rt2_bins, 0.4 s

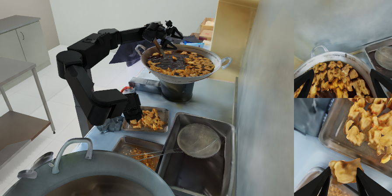R 296 -125 102, -10 21 -97, 76 65 6, 44. L 458 202 481, 94 0 -35, -12 -94 -31, 99. Camera 698 -1001 924, -28 78 -56, 94 34 0

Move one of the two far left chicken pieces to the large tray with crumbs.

0 141 93 128 123 133 154 153 128 128 128 128 128 128 3
